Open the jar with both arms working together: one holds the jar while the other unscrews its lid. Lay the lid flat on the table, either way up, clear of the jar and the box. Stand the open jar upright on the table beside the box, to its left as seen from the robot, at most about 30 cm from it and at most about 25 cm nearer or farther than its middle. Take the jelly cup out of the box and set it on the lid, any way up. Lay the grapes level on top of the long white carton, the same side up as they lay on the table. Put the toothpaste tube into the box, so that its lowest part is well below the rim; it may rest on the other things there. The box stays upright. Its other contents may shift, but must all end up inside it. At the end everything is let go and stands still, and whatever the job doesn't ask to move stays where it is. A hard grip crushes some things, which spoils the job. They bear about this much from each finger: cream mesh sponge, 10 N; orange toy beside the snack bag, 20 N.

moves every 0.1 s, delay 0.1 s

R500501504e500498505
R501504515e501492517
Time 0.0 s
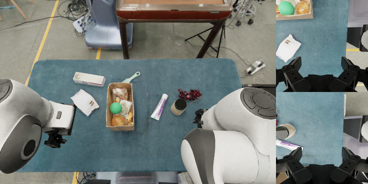C567 R561649267499600496495496400084e557561153 L436648273498600498497498400085e433562156

R501510531e502485537
R502519546500500500500e503481556
R503526555e504483567
R504532558501500500500e504489572
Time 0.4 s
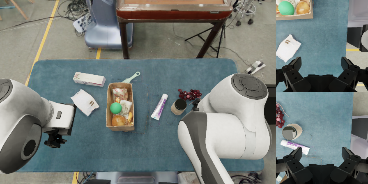C567 R561655281499600497495497400084e557556168 L436648273498600498497498400085e433562156

R504538558e504495574
R504544555502500500500e504502573
R504546549e503508568
R503543539e503512557
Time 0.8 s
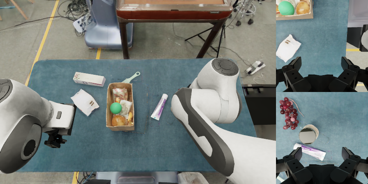C567 R563675306499600499495499400084e559555200 L436648273498600498497498400085e433562156

R502534528e502512543
R502520517e501508524
R501506506e500503507
hold
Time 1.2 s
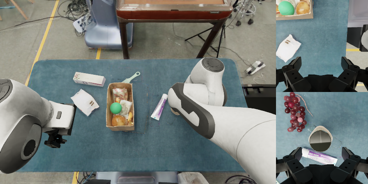C567 R564685314499600499495499400084e560558214 L436648273498600498497498400085e433562156

hold
hold
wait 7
R501510501
R501521502
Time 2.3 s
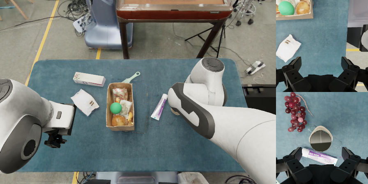C567 R564685314499600499495499400084e560559215 L436648273498600498497498400085e433562156

R501519503
R501516503
R501511502
R501515502
